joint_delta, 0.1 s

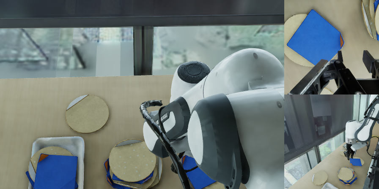R joints 3 38 4 -123 -9 161 36, 539 79 83, -1 1 -100, 38 93 0, 40. Camera -10 190 1211, 53 0 -85, -1 -100 0

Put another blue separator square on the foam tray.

R479466501456492516472500
